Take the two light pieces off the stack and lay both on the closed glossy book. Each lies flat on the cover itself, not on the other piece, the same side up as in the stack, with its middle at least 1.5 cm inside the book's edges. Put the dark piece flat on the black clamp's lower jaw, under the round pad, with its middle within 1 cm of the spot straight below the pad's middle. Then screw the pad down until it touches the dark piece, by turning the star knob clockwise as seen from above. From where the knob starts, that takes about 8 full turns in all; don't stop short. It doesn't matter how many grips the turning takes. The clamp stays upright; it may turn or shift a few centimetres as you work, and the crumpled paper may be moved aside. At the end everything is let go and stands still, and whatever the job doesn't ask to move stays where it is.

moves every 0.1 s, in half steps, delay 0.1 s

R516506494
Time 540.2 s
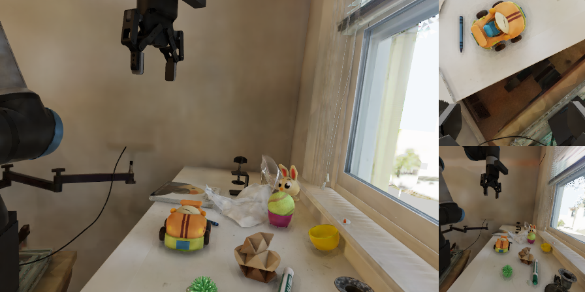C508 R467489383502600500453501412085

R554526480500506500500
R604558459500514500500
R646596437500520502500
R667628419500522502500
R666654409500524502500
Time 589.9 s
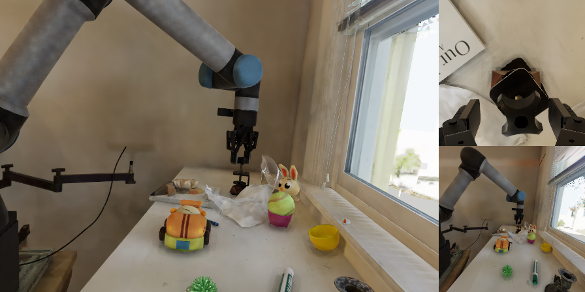C508 R519540463499600500551501586056

R502498502502374500500
R502498502502374500500
R504498500500374500500
R504498500500374498500
R502498500500374500500
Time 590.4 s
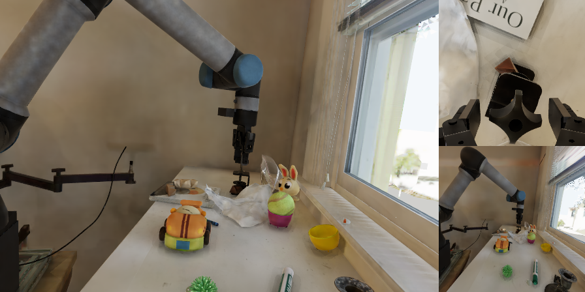C508 R519540463500600499454500589056

R502500502500374500500
R502500502500374500500
R502500502502374500500
R502500502502374500500
R502502502502374500500
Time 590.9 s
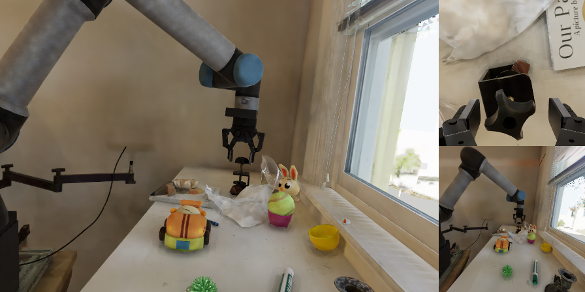C508 R519540463499600500400499507056

R502500502500374498500
R502500502500374498500
R502500500500374498500
R504500500502374500500
R504500502502374500500
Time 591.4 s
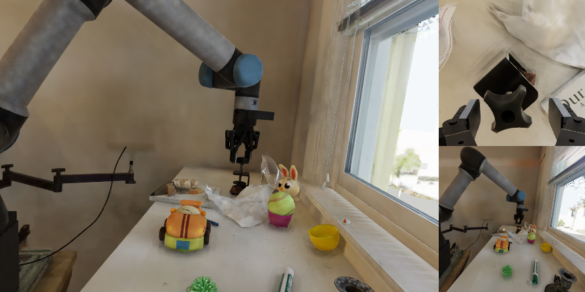C508 R519540463500600500441500419056

R504500502500374500500
R502500500500374498500
R502502500500374500500
R502502502500374500500
R504500502500374500500
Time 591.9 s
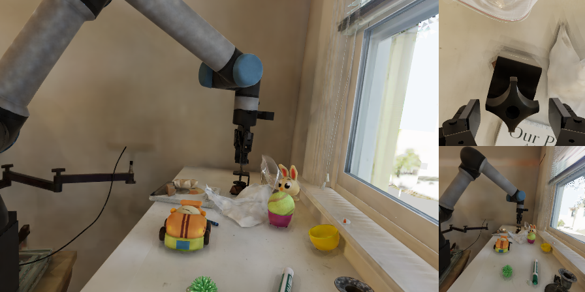C508 R519540463499600500538500407056

R502500502502374500500
R502500502502374500500
R502500502500374500500
R504500500500374498500
R504500500500374498500
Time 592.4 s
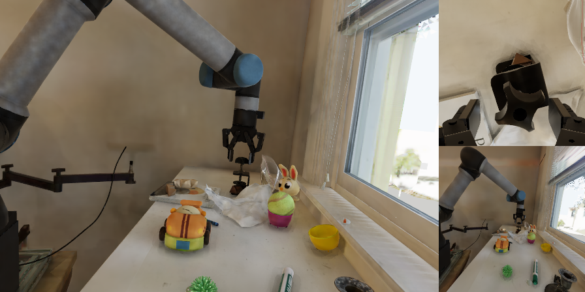C508 R519540463499600500599501484056

R502502500502374500500
R502500502500374500500
R502500502500374500500
R502500502500374500500
R502500500500374500500
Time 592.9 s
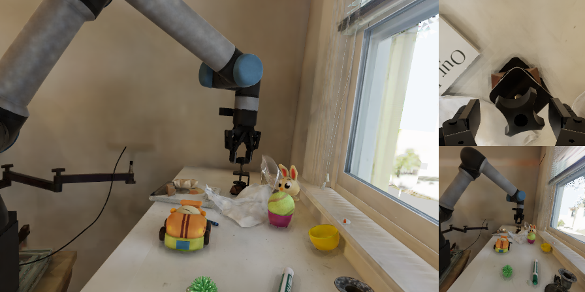C508 R519540463499600500565501576056

R502500500500374500500
R502502500502374500500
R502500502502374500500
R504500502502374500500
R504498500500374498500
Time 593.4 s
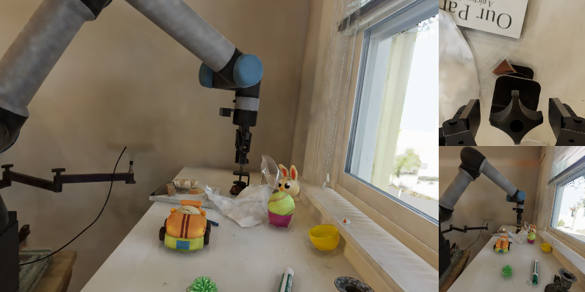C508 R519540463499600500470500595056

R504500500500374498500
R502500500500374498500
R502500502500374500500
R502500502500374500500
R502500502500374500500
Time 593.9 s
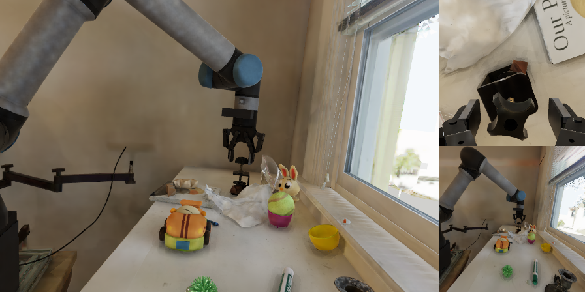C508 R519540463500600500403500524056

R502500502502374500500
R502500502502374500500
R502500502500374500492
R502500500500374498492
R502500500500420498493
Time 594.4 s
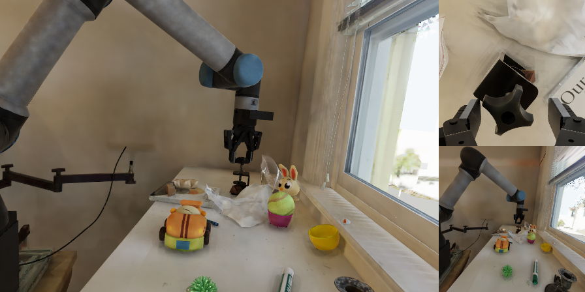C508 R519540463500600500428499430048

R502502502500468500500
R504500502
hold
hold
hold
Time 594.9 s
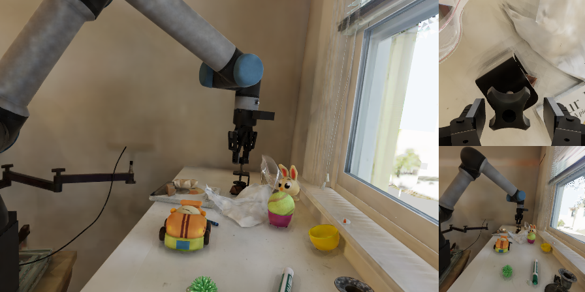C508 R519540463500600500439499421048

R502500500500500500460
R502500500500500500460
R502500500500502500460
R500502500500502500468
R500504500500512500467
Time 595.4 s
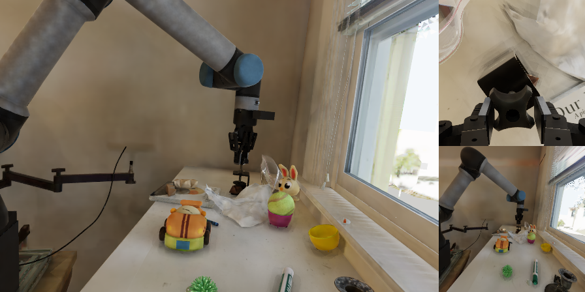C508 R519540463500600500438499421033

R500506500500520500467
R500506500500528500490
R500506500500564500490
R500508500500602500490
R498508500500630500490
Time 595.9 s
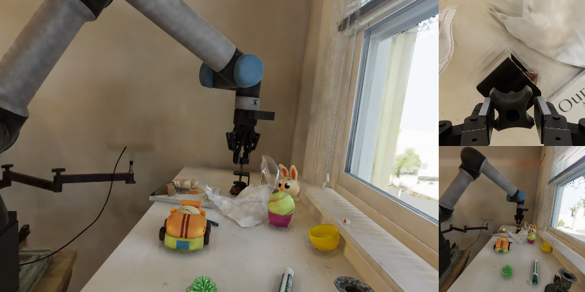C508 R520540463500600500413500451033

R498508498500630500490
R498508498500630500490
R496508498500630502490
R496508498500630502490
R496508498500630502490
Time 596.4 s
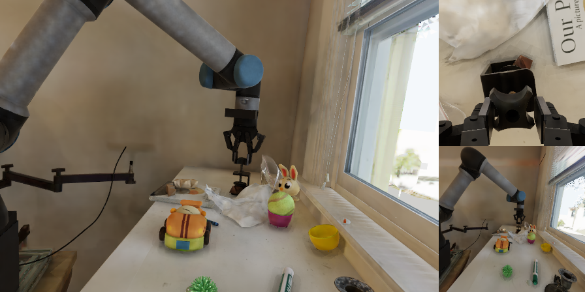C508 R520540463501600500414500551033

R494508499500630502490
R494508499500630502490
R494508499500630502490
R494508499500628502490
R494508499500628502490
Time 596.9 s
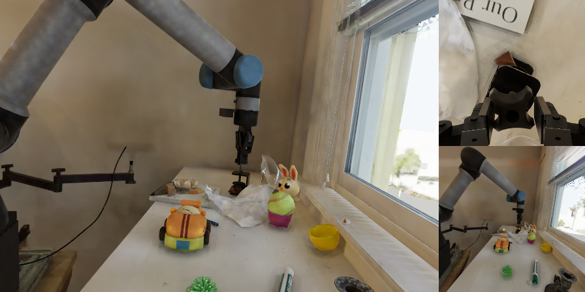C508 R520540463501600500501500600033

R494508499500628502490
R494508499500630502490
R494508501500630502490
R494506501500630502490
R494506501500630502490
